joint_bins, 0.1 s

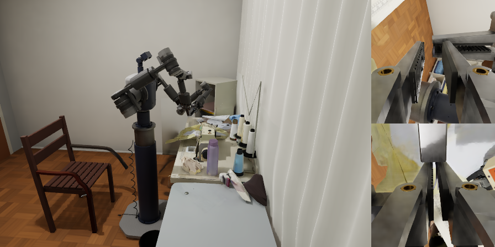R joints 31 91 -13 -91 112 57 26, 356 36 266, 17 34 -93, 89 -45 0, 5. L joints -126 -82 117 -102 -95 96 -39, 369 65 263, -42 -83 -38, -17 -33 93, 18. Camera 531 -1772 849, -10 93 -34, 99 11 0

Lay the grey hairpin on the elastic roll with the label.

128 128 128 128 128 128 128 6 128 128 128 128 128 128 128 42
